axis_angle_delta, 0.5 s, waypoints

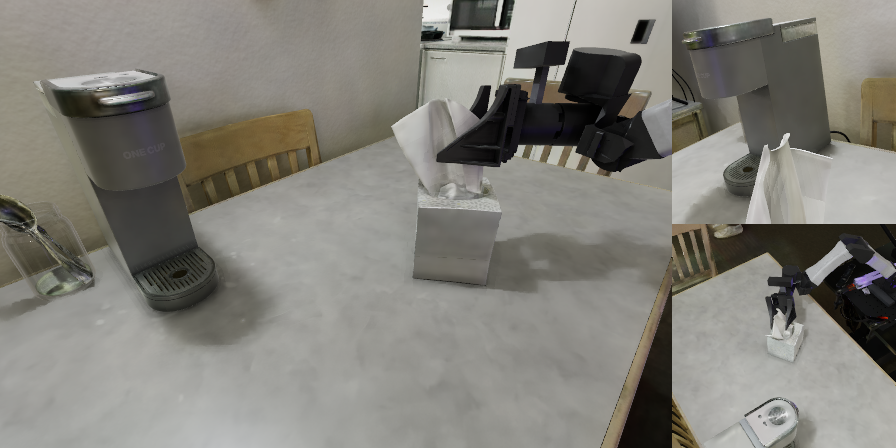R 614 -22 178, 76 65 4, 65 -74 -18, 55. Camera 373 424 360, 62 -59 -52, -70 -71 -4

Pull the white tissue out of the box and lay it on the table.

position: 0.2 0.2 -0.3; rotation: 0.50 0.78 -0.38 1.2; gripper: 4.1
